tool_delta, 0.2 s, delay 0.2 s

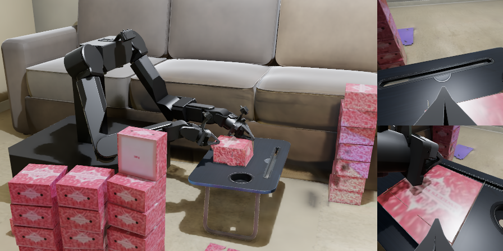R 122 692 1693, 87 43 22, 26 -3 -97, 0. L 274 691 1732, 75 42 -51, -55 -1 -83, 0. Camera 1029, 0 34 94, 100 0 0

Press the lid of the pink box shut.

R500500500 L501497507499497500500
